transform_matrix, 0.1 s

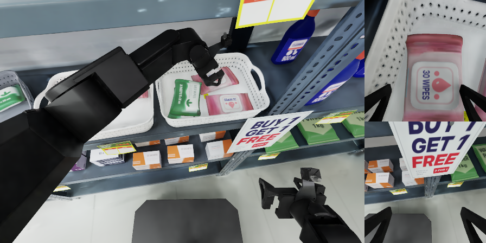R 297 -252 -20, 74 0 -67, 0 -100 0, 99. L 666 -87 40, 20 -48 -85, -93 -37 -1, 99. Base. Camera 219 25 466, 50 -1 -87, -1 -100 0
right matrix: 0.672 0.000 0.741 0.297 -0.001 -1.000 0.001 -0.252 0.741 -0.001 -0.672 -0.020; gripper: 0.099
left matrix: 0.310 -0.928 0.205 0.666 -0.792 -0.371 -0.485 -0.087 0.526 -0.012 -0.850 0.040; gripper: 0.099
base: 0.000 0.000 0.000

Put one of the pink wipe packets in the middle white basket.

right matrix: 0.672 0.000 0.741 0.297 0.000 -1.000 0.000 -0.252 0.741 0.000 -0.672 -0.020
left matrix: 0.307 -0.933 0.187 0.659 -0.793 -0.359 -0.492 -0.096 0.526 0.003 -0.850 0.028
